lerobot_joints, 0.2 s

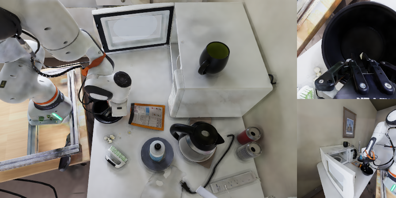R joints -18 7 0 -163 -1 155 30, 267 -85 37, -26 9 -96, 73 67 -14, 24. Camera 357 -515 960, 11 45 -89, 97 -24 0
{"j1.pos": -18.5, "j2.pos": 7.0, "j3.pos": 0.4, "j4.pos": -162.8, "j5.pos": -0.7, "j6.pos": 154.9, "j7.pos": 30.3, "grip.pos": 27}

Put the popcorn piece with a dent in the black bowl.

{"j1.pos": -18.1, "j2.pos": 6.5, "j3.pos": 0.4, "j4.pos": -163.4, "j5.pos": -0.9, "j6.pos": 155.9, "j7.pos": 31.2, "grip.pos": 27}
